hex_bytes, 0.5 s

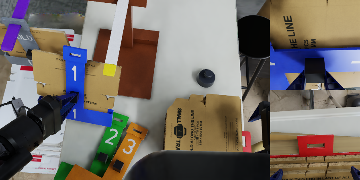R 334 757 145, -9 100 1, -11 0 -99, 95. L -182 745 256, 46 52 72, 13 -84 52, 26. Camera 891, 0 93 36, 100 0 0

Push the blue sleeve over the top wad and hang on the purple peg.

80080080080080080014EAB67D56D350E8318A2E9F
